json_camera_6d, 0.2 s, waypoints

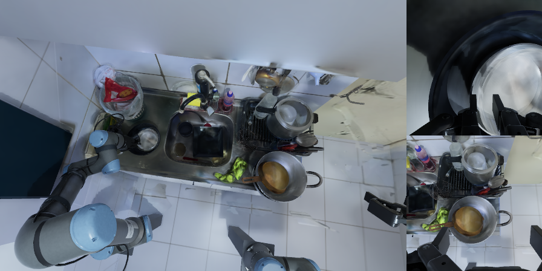R 437 149 486, 5 -21 98, 99 11 -3, 88. L -380 50 1166, 24 12 96, 79 -61 -12, 20. Camera 1312, 0 -29 -96
{"right": {"position": [0.437, 0.149, 0.486], "rotation": [0.103, -0.971, -0.215, 0.993, 0.112, -0.029], "gripper": 0.088}, "left": {"position": [-0.380, 0.050, 1.166], "rotation": [-0.570, -0.785, 0.241, 0.786, -0.607, -0.117], "gripper": 0.020}}

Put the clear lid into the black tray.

{"right": {"position": [0.437, 0.149, 0.486], "rotation": [0.103, -0.971, -0.215, 0.993, 0.112, -0.029], "gripper": 0.088}, "left": {"position": [-0.381, 0.045, 1.136], "rotation": [-0.573, -0.782, 0.245, 0.784, -0.610, -0.114], "gripper": 0.020}}
